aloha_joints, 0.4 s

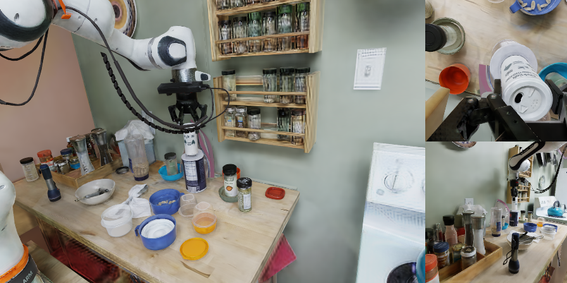R joints 5 15 -9 -100 1 111 -23, 608 -42 238, -7 -2 -100, -31 95 0, 49. Camera -72 -607 516, 77 53 -35, 54 -84 -8
[0.082, 0.256, -0.155, -1.749, 0.016, 1.933, -0.400, 0.58]

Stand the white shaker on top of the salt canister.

[0.084, 0.243, -0.154, -1.792, 0.015, 1.983, -0.395, 0.11]
